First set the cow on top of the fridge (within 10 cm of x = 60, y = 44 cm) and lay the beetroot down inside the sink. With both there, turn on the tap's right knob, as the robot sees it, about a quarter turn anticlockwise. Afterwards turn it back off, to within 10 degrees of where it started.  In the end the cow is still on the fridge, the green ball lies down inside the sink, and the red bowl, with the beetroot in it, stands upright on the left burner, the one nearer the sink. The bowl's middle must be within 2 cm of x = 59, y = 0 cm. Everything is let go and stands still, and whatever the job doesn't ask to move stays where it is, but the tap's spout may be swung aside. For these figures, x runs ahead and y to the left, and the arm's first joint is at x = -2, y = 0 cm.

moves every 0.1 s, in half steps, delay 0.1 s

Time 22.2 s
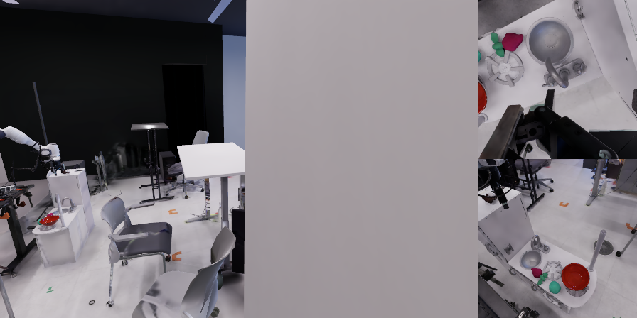C515 R004718878500600499516501599080e000590820

R503538443504524502500
R503548438504526502500
R502538452504522502500
R503544451504522502500
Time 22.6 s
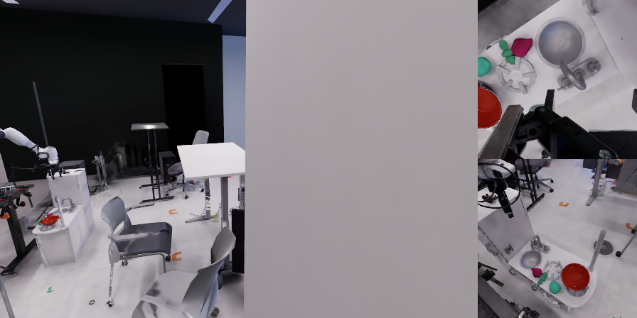C515 R004725869499600499526501597080e000590819

R506550451504524502500
R507560442504528502500
R510550456504522502500
R510554453503522500500
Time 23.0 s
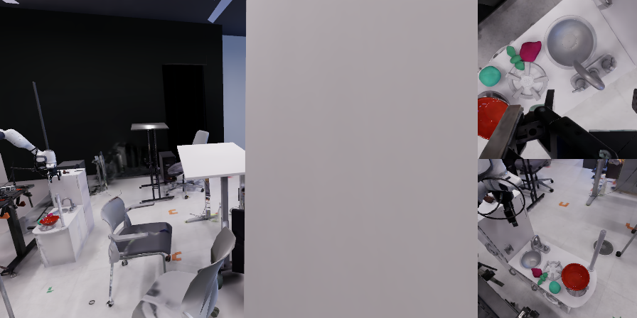C515 R004732861499600500537501593080e000592817

R510558453503524500500
R509566448503528500500
R508554460503522500500
R510558458503522500500
